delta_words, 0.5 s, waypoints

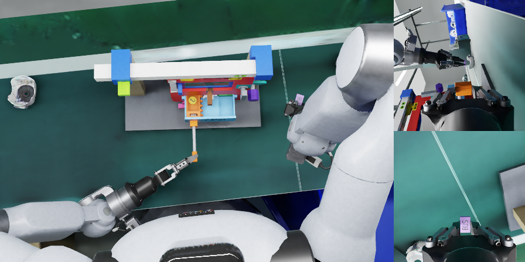R 272 1198 276, 9 90 42, -96 -3 28, 19. L -8 1185 131, 85 0 53, -5 100 8, 31. Camera 1273, 0 99 17, 100 0 0

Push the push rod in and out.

R left 29 up 23 near 22 ccw 4 close 19 L left 1 up 3 away 6 tipnear 1 tipright 1 close 31
